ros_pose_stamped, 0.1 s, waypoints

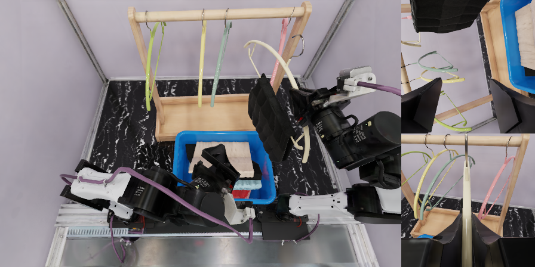R 175 -203 563, 96 26 8, 26 -96 -3, 11. L 58 -23 432, 64 -66 -40, -39 18 -90, 69. Camera -165 22 957, 50 0 -87, -1 -100 -1
right_pose: {position: {x: 0.1752, y: -0.2026, z: 0.5627}, orientation: {x: -0.673, y: -0.078, z: -0.728, w: 0.108}}
right_gripper: {position: 0.0112}
left_pose: {position: {x: 0.0585, y: -0.0232, z: 0.4321}, orientation: {x: -0.372, y: 0.750, z: -0.521, w: 0.165}}
left_gripper: {position: 0.0689}

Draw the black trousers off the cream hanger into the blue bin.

right_pose: {position: {x: 0.1600, y: -0.2116, z: 0.5523}, orientation: {x: -0.677, y: -0.159, z: -0.704, w: 0.145}}
right_gripper: {position: 0.0000}
left_pose: {position: {x: 0.0584, y: -0.0234, z: 0.4325}, orientation: {x: -0.373, y: 0.749, z: -0.522, w: 0.165}}
left_gripper: {position: 0.0682}
